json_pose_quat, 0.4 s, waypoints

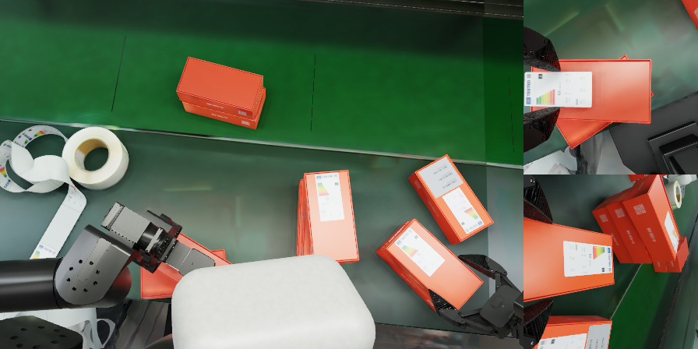R 248 -356 101, 52 63 -57, 77 -63 0, 92. L 227 208 138, 0 0 -100, -91 41 0, 45. Camera 116 1 1126, 28 3 -96, 11 -99 0
{"right": {"position": [0.248, -0.356, 0.101], "rotation": [0.198, -0.801, -0.379, -0.419], "gripper": 0.092}, "left": {"position": [0.227, 0.208, 0.138], "rotation": [0.001, -0.544, 0.839, -0.002], "gripper": 0.045}}

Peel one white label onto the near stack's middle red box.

{"right": {"rotation": [0.198, -0.801, -0.379, -0.418]}, "left": {"position": [0.227, 0.208, 0.134], "rotation": [0.000, -0.540, 0.841, -0.002], "gripper": 0.036}}
